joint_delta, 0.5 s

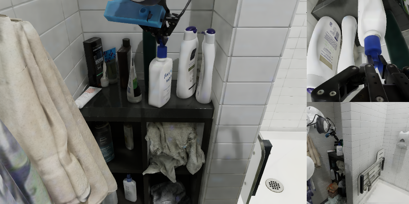R joints 26 46 7 -55 -37 109 83, 760 307 329, 39 -34 -86, 67 74 1, 14. Camera 135 471 522, 83 -18 -53, -22 -98 -1

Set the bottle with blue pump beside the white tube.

R513510485513492494500486
